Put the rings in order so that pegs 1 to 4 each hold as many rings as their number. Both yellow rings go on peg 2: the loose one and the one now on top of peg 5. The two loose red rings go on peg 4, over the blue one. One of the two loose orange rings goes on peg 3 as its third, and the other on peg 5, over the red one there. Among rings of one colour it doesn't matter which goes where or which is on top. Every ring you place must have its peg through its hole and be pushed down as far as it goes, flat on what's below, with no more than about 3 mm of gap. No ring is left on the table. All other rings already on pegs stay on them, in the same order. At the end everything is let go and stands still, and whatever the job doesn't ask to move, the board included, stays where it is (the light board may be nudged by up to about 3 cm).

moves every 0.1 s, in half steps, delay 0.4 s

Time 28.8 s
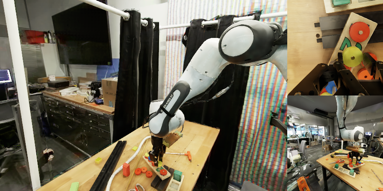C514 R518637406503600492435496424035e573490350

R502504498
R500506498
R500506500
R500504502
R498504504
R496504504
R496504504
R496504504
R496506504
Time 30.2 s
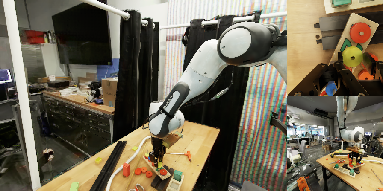C514 R518638406503600492435496424035e573491350

R496518504
R496514504
R496512504
R496510504
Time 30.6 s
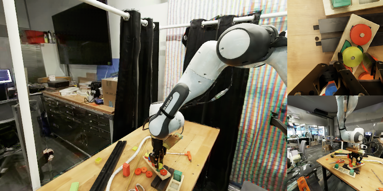C514 R519640406504600491435496424035e572492351

R496508504
R496506506
R496504506
R496504506
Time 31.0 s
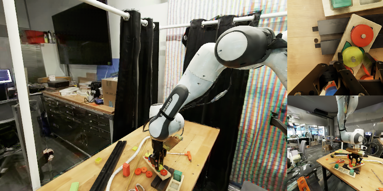C514 R519642405504599491435496424035e572493352

R496504504
R498504502
hold
hold
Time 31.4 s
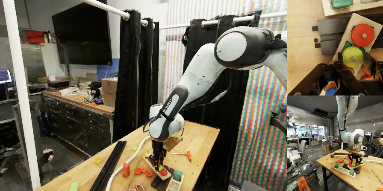C514 R518642406504600491435496424035e572493352

R504502498
R504502498
R504502498
R504500498
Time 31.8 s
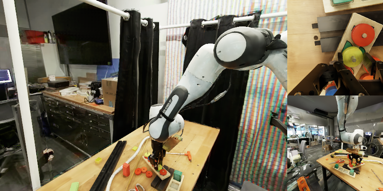C514 R518642406503600492435496424035e571493352

R504498498
R504498498498500500514
R504498498498500500513
R504498498498500500513
R502498498498500500509
R500494500
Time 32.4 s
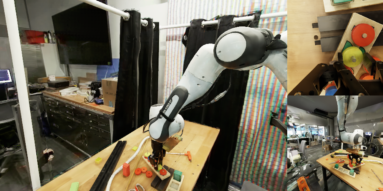C514 R518642406503600493436496424035e571493352

R500492500
R500492500
R500492500
R500492500
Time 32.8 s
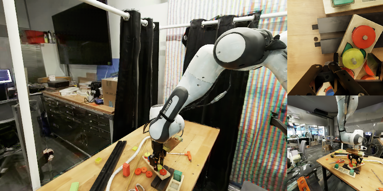C514 R518643406503600492435496424049e571494352

R498492500
R498492498
R496492498
R498494498
R500496496
R502498496
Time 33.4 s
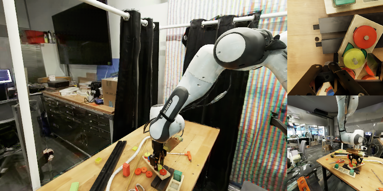C514 R518643406503600492436496424049e572494352

R502500496
R504500496
R502500496
hold
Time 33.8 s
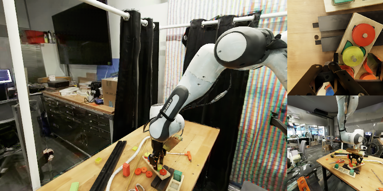C514 R518642406503600492436496424049e572493352

hold
R502484498
R502468498
R502442500
R500422502
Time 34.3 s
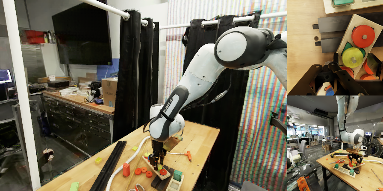C514 R518642406503600492436496424049e572493352

R487426524500504500505
R477438545500506500505
R468458557498506498500
R460482573498508498500
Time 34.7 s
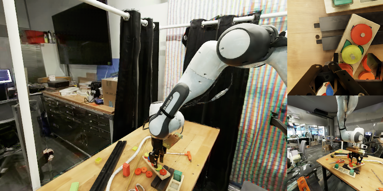C514 R518636407503600492436496424049e573491350

R451502583498510498500
R447518590496512498500
R443532598496516496500
R443540598496516496500
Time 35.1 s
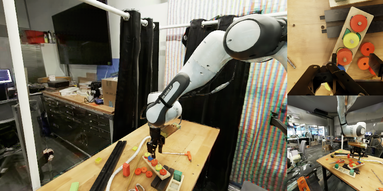C514 R515626413504600491434496425054e575489349

R445544594498516496500
R456542571500512496500
R464554549500510498500
R473560531500508498500
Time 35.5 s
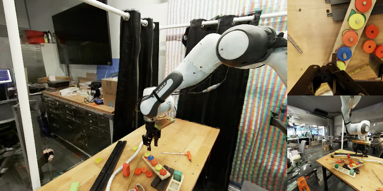C514 R509624424504599489431495428054e572495353

R479562523502506496500
R483560519502506496500
R483550517502506496500
R486544516504504496500
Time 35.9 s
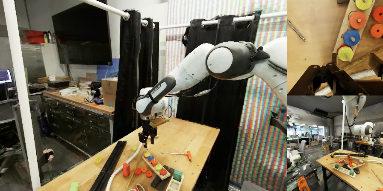C514 R505628431504599488429494430054e569503358

R488542514504504496500
R490540512504504496500
R490542512504504498500
R492542514506504498500
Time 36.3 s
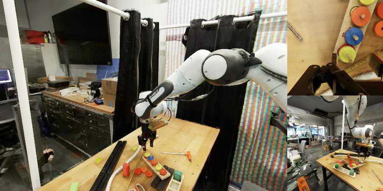C514 R505633432504599487428494430054e568507360

R490538514506504498500
R490532516506504498500
R487528518508504498500
R487526518508504498500
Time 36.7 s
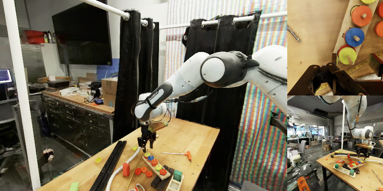C514 R505635431505599486428493430054e567508361

R487526518508504498500
R488526516508504498500
R490524514506504498500
R492518510
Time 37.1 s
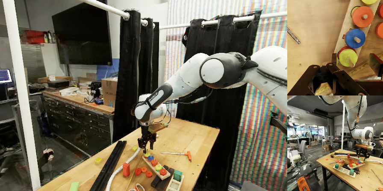C514 R505636431505599486428493430054e567509361

R496510508
R500502506
R502496504
R502494500
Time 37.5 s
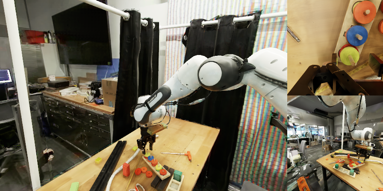C514 R504639432506599488427496431054e565511361

R502496498
R502498496
R504498496
R504498496
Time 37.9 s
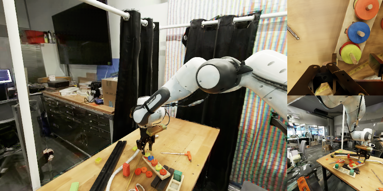C514 R503640434505599489427496432054e565512362

R504498496
R504498496
R504498496
R504498496
R504498496
R504498496
R504498496
R502498496
R502496496
R502496496
R502496496
R500500498
R500506498
R500510498
R500516498
R500516498
R498516500
R498516502
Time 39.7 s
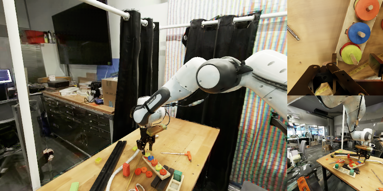C514 R504640433506599488427496432054e565512362

R496516504
R496514506
R494512506
R494512508
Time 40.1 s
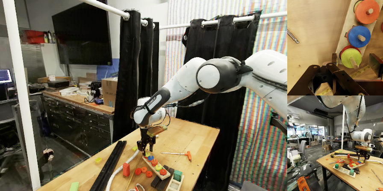C514 R504641432506599488427496432054e565512362

R492512508
R492512508
R492512508
R494510508
R494508506
R496504504
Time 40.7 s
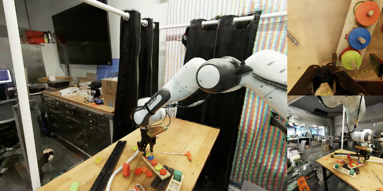C514 R505641432506599488427496432054e565513362

R496502504
R498500504
R498498504
R498498504
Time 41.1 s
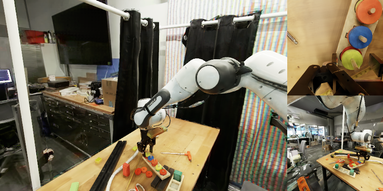C514 R504643432506599488427496432054e565513362

hold
hold
hold
R502500498500500500460
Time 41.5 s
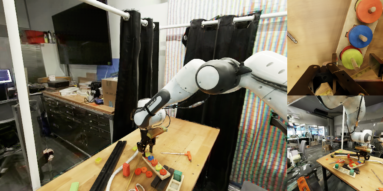C514 R504643433505599489427496432054e564513362

R502500498500500500460
R502500498500500500460
R502500498500500500460
R500500498500500500464
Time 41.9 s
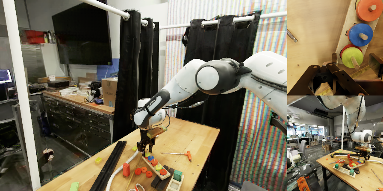C514 R504643433505599489427496432052e564514362

R500500498500500500464
R502500498500500500464
hold
hold
